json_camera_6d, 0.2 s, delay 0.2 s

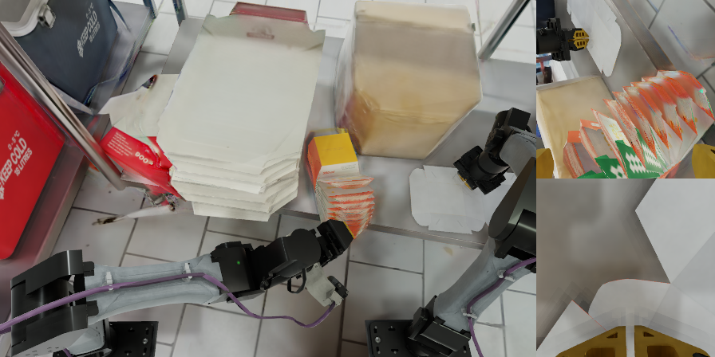R 503 3 949, 13 29 95, 52 80 -31, 0. L 127 127 731, 75 -13 65, -48 57 66, 73. Camera 875, 0 -43 -90
{"right": {"position": [0.503, 0.003, 0.949], "rotation": [0.847, -0.529, 0.045, 0.515, 0.798, -0.313], "gripper": 0.000}, "left": {"position": [0.127, 0.127, 0.731], "rotation": [0.459, 0.810, -0.365, -0.484, 0.572, 0.662], "gripper": 0.073}}

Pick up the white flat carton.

{"right": {"position": [0.530, -0.015, 0.944], "rotation": [0.849, -0.523, -0.078, 0.476, 0.820, -0.318], "gripper": 0.000}, "left": {"position": [0.127, 0.127, 0.731], "rotation": [0.458, 0.810, -0.365, -0.483, 0.572, 0.663], "gripper": 0.072}}
